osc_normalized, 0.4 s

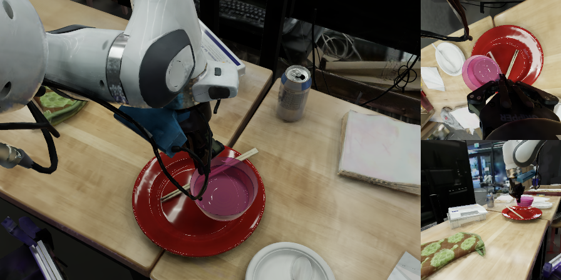R 401 93 100, 1 -23 -97, -7 97 -23, 3. Camera 142 -252 719, 39 48 -78, 78 -63 0

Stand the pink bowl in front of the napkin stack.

[0.204, -0.228, -0.001, -0.003, 0.001, 0.002, 1.00]
